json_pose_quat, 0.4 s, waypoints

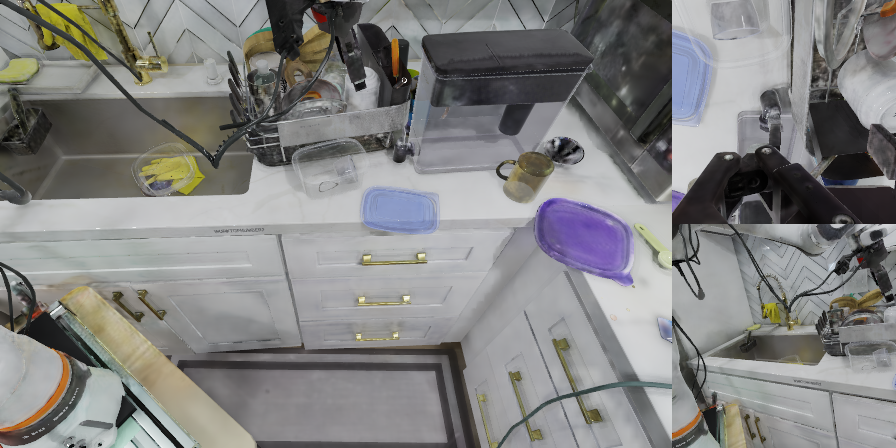R 689 -110 218, 33 -10 -94, 67 73 16, 65. Camera 163 -448 569, 49 36 -79, 59 -81 0
{"arm": {"position": [0.689, -0.110, 0.218], "rotation": [0.172, 0.367, 0.914, 0.016], "gripper": 0.065}}

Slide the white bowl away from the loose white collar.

{"arm": {"position": [0.759, -0.066, 0.199], "rotation": [0.201, 0.181, 0.963, -0.024], "gripper": 0.070}}
